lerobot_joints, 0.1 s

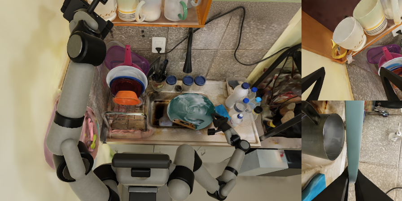R joints 33 47 49 -100 -40 -63 -11, 376 -415 143, 84 47 -27, 23 15 96, 8. L joints -154 29 -92 -48 70 62 -44, 403 168 822, 89 7 -45, -25 -76 -60, 89. Camera -105 -28 1190, 48 1 -88, 3 -100 1
{"right_j1.pos": 32.5, "right_j2.pos": 46.9, "right_j3.pos": 48.6, "right_j4.pos": -100.3, "right_j5.pos": -39.6, "right_j6.pos": -63.5, "right_j7.pos": -11.1, "right_grip.pos": 9, "left_j1.pos": -154.2, "left_j2.pos": 29.1, "left_j3.pos": -91.7, "left_j4.pos": -47.6, "left_j5.pos": 70.4, "left_j6.pos": 62.2, "left_j7.pos": -43.6, "left_grip.pos": 99}

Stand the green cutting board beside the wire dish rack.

{"right_j1.pos": 37.0, "right_j2.pos": 46.2, "right_j3.pos": 52.7, "right_j4.pos": -107.3, "right_j5.pos": -28.7, "right_j6.pos": -60.9, "right_j7.pos": -17.7, "right_grip.pos": 0, "left_j1.pos": -154.2, "left_j2.pos": 29.1, "left_j3.pos": -91.7, "left_j4.pos": -47.6, "left_j5.pos": 70.4, "left_j6.pos": 62.2, "left_j7.pos": -43.6, "left_grip.pos": 99}
